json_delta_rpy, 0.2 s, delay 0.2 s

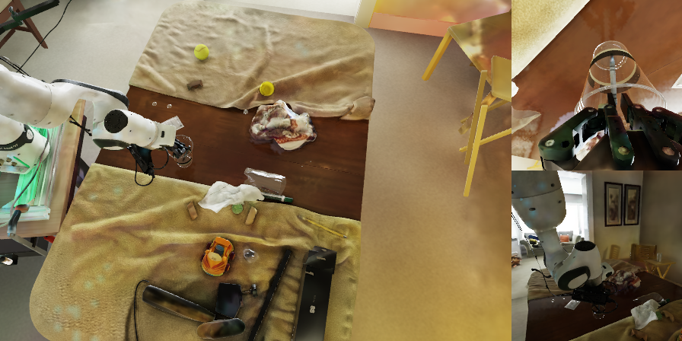R 569 -36 88, 39 25 -88, -54 84 0, 15. Camera 785 -743 1252, 3 46 -89, 100 -7 0

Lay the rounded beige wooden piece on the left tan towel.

{"arm": {"position": {"x": 6.1, "y": -5.4, "z": 37.3}, "rotation": {"roll": -0.5, "pitch": -0.1, "yaw": 1.0}, "grip": 0.49}}
